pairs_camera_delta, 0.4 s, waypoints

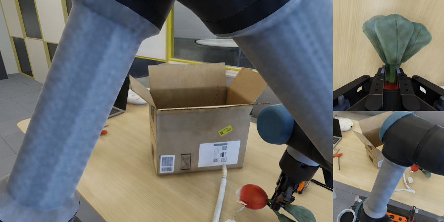R 292 239 589, -17 87 46, -45 34 -82, 16. Camera 538, 0 -92 -39

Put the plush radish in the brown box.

position x=-1 y=-152 z=-56 rotation rx=-0.8 ry=-0.2 rz=-2.1 grip=-15
